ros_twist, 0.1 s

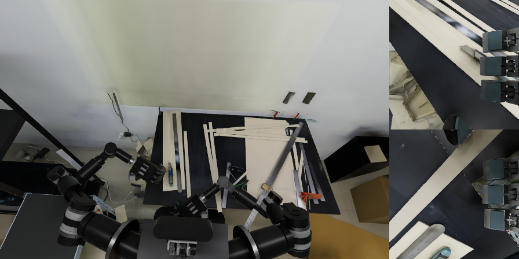R 173 2 12, 47 9 -88, 10 -99 -5, 43, tips -111 -63 132, -109 -112 132, -86 -132 133, -62 -151 125. L 359 258 86, 49 7 -87, 16 -99 2, 43, tips -110 65 132, -108 113 133, -85 132 132, -62 152 125. Camera -87 -24 1340, 54 1 -84, 5 -100 2

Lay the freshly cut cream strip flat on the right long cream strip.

right_twist: {linear: {x: 0.001, y: 0.003, z: -0.022}, angular: {x: 0.00, y: 0.00, z: 0.00}}
right_gripper: {position: 0.042}
right_thumb: {thumb_x: 0.000, thumb_y: 0.000, thumb_z: 0.000}
right_index: {index_x: 0.000, index_y: 0.000, index_z: 0.000}
right_middle: {middle_x: 0.000, middle_y: 0.000, middle_z: 0.000}
right_ring: {ring_x: 0.000, ring_y: 0.000, ring_z: 0.000}
left_twist: {linear: {x: 0.000, y: 0.000, z: 0.000}, angular: {x: 0.00, y: 0.00, z: 0.00}}
left_gripper: {position: 0.042}
left_thumb: {thumb_x: 0.000, thumb_y: 0.000, thumb_z: 0.000}
left_index: {index_x: 0.000, index_y: 0.000, index_z: 0.000}
left_middle: {middle_x: 0.000, middle_y: 0.000, middle_z: 0.000}
left_ring: {ring_x: 0.000, ring_y: 0.000, ring_z: 0.000}
